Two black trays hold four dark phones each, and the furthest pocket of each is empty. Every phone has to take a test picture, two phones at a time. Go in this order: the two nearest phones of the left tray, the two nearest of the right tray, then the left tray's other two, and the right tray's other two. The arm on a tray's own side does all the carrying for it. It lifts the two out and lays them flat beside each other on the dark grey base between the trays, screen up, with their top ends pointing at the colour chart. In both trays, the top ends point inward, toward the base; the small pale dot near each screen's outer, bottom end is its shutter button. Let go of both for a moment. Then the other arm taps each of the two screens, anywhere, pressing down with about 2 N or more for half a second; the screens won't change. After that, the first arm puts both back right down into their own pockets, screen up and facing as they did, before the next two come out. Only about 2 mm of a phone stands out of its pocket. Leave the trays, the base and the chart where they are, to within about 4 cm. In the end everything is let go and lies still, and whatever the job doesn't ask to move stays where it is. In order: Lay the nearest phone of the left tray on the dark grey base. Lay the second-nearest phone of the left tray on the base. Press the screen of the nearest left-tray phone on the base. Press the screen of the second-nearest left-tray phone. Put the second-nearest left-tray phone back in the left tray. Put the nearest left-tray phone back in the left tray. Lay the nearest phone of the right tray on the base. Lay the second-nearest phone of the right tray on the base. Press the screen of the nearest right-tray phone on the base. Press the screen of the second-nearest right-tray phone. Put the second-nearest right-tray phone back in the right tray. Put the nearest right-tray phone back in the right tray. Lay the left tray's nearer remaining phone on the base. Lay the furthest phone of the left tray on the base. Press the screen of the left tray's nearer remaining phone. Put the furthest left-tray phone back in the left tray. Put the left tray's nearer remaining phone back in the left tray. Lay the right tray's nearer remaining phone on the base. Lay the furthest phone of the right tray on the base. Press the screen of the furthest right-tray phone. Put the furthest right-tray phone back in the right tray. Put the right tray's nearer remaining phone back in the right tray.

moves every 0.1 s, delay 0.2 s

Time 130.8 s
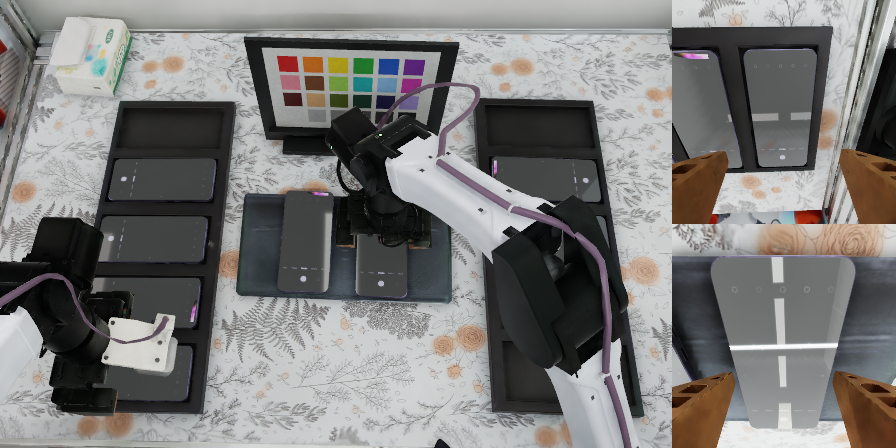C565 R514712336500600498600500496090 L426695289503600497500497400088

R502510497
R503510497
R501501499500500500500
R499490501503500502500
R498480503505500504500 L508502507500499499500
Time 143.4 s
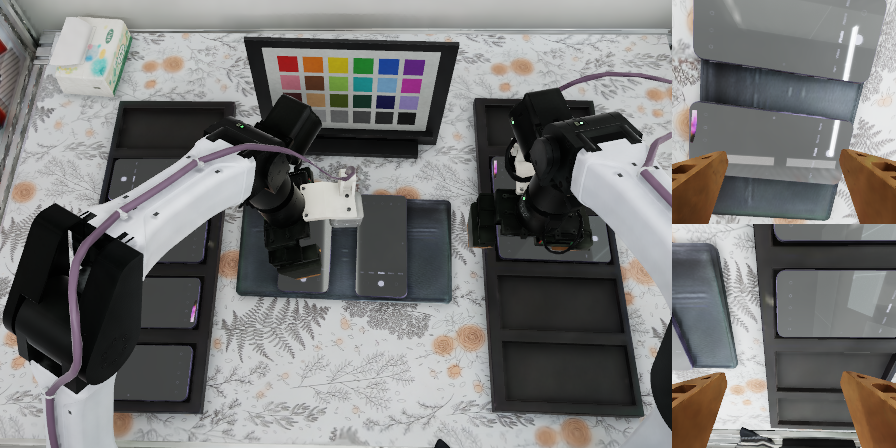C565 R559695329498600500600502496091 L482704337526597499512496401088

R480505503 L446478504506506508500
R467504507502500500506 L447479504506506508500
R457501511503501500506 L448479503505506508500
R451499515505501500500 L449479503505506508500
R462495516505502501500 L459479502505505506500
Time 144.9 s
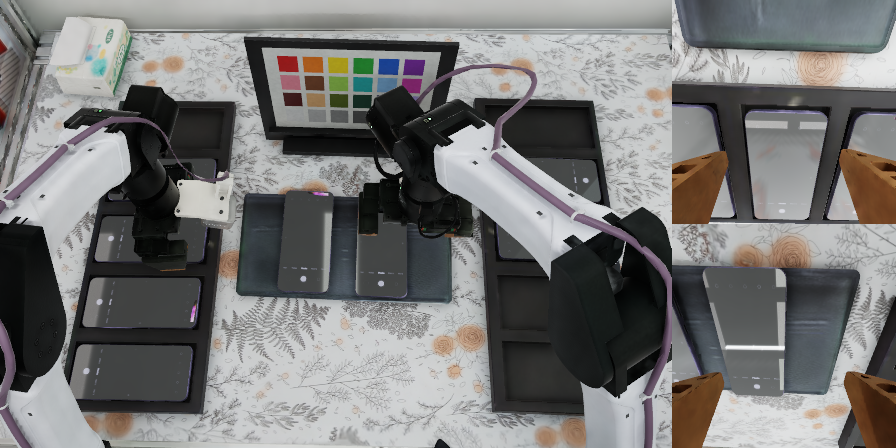C565 R520701337496600502600504498096 L436706339506600499504499400088

R483502501500502497500 L471487503505504506500
R488505500500501497500 L477490506506503505500
R494506499 L484493508507502504500
R498506500 L489494508507502503500
R499506500 L489494509507502503500
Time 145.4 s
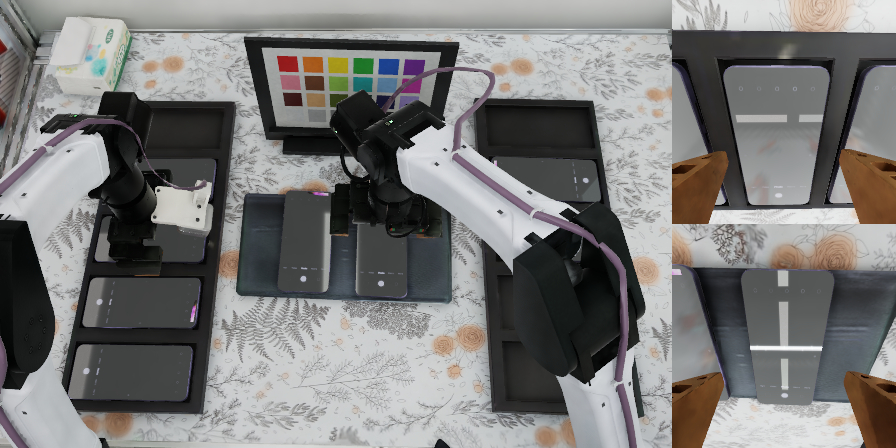C565 R514704337497600500600503497096 L430708338503600497501497400089

R499508500 L490493510507502503500
R499510501 L490494510506501503500
R499512501 L490495510506501503500
R498511502 L490495509505501503500
R498509502 L490495508505501503500
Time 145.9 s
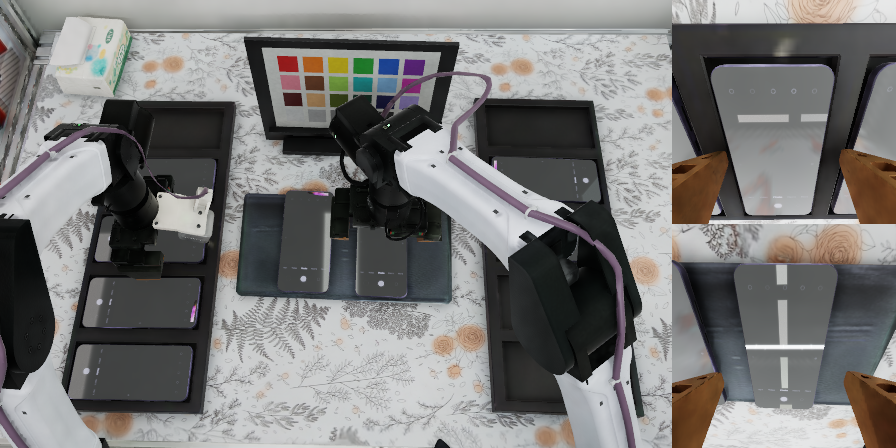C565 R514706336497600499600503497096 L429710338503600499501499400089

R497505503503501499500 L490493508504501503500
R498504502503501499500 L490492508504501503500
R498503502 L490492508504501503500
R498501502 L490492508504501503500
R498500502 L490492507504501503500
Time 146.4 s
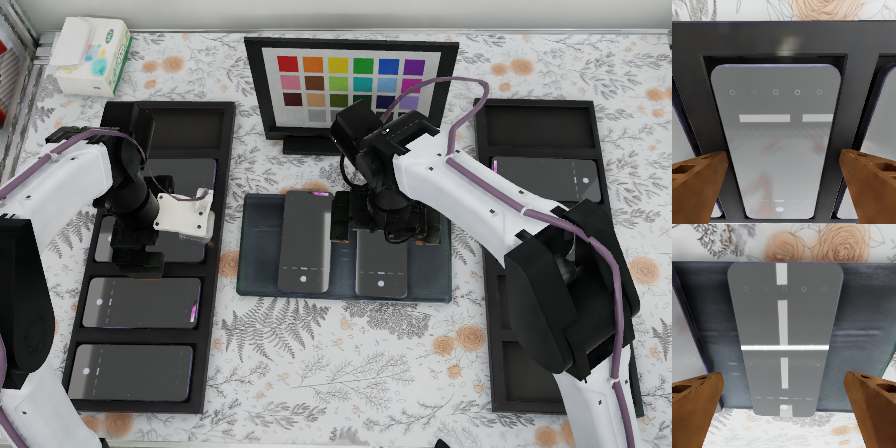C565 R514708336497600499600503496096 L429711338503600500501500400089

R498500501 L491492507503501502500
L493492506503500501500
L496492505503500501500
L499492505
L501492505
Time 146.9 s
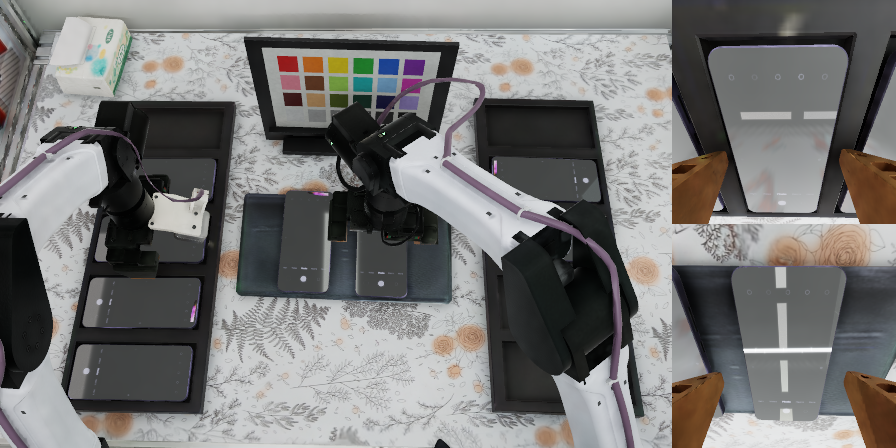C565 R513708337498600502600502496096 L427711339500600501500501400089

L501492505
L501493505
L501495503
L501497501
hold
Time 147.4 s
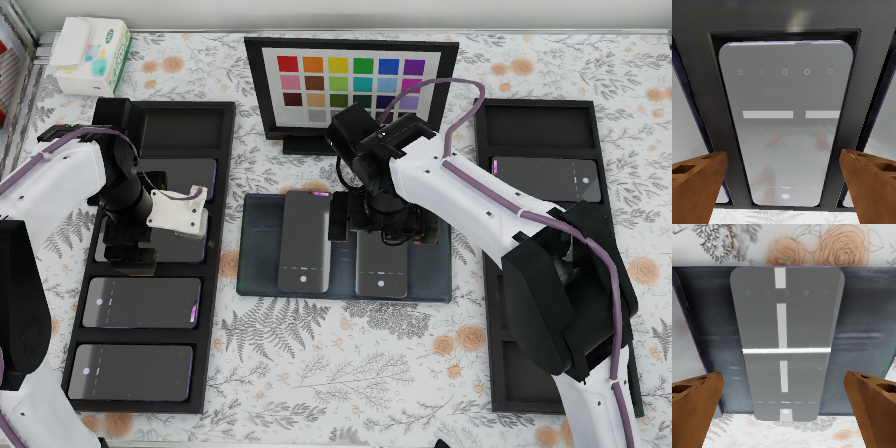C565 R514708337498600502600502496096 L427709340500600503500503400089

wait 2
R500503499
R501506499499500499500
R501507499
R500508500499500499500
R500511500498500498500
R501512500
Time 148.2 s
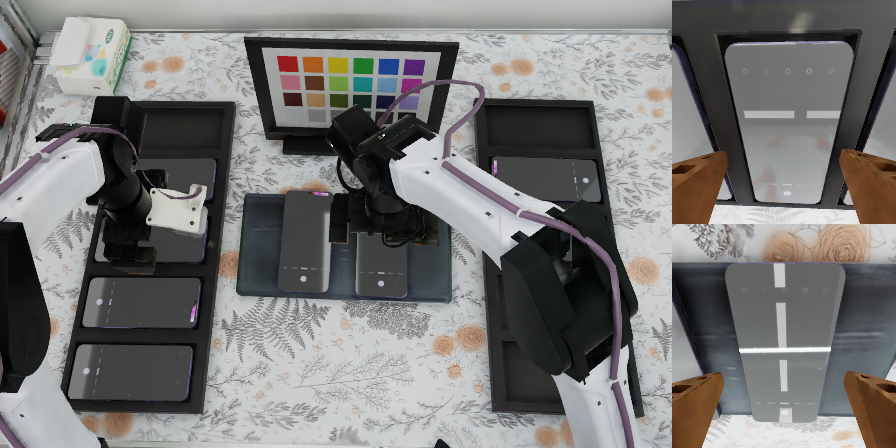C565 R514709337499600501600501496096 L427709340500600503500503400089

R500509500
R499503502
R499501502
R499501502
R499501502
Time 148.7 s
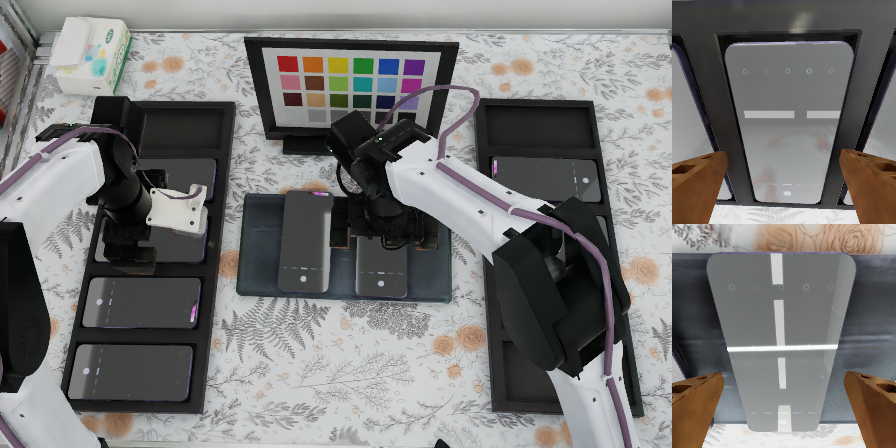C565 R514712336500600499600500496096 L427709340500600503500503400089

R499501502
R499501502
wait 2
R499498502
R499498502
R499497502
R499498502
R499498502
R499498502
R499498501
R499498501
hold
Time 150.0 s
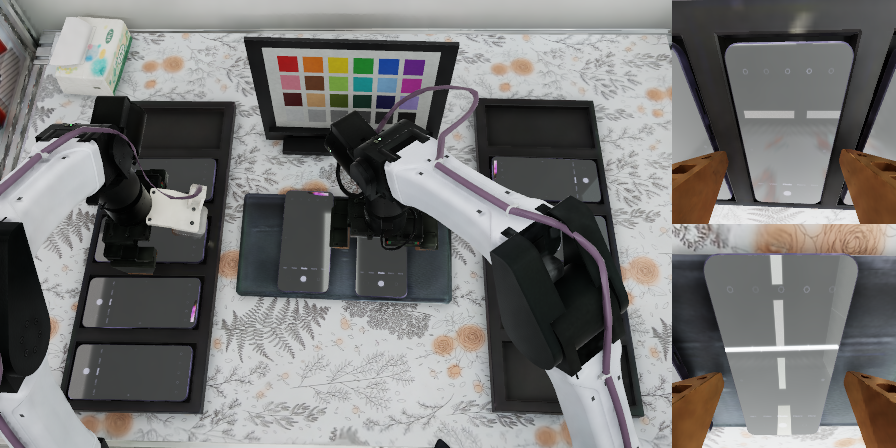C565 R514713336501600499600499496096 L427709340500600503500503400089

hold
hold
hold
hold
R500500499500500500466
R500500499500500500466
